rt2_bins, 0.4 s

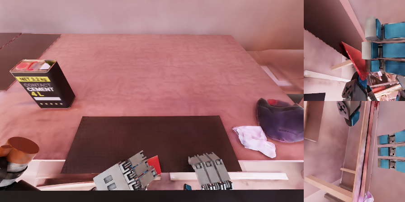R 284 -154 10, 70 9 -71, -67 40 -62, 70, tips -101 -54 142, -118 -138 144, -92 -157 141, -65 -174 139. L 288 6 33, 58 -49 -65, 53 -38 76, 0, tips -99 75 129, -84 90 116, -48 86 87, -24 101 77. Base. Head 0 47. Camera 128 1 603, 68 -1 -73, -1 -100 1

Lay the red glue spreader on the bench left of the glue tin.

0 128 128 128 128 128 128 127 128 128 128 128 128 128 128 128 128 128 128 128 128 133 145 128 128 128 255 129 129 127 129 126 125 128 129 130 128 128 129 128 128 128 128 128
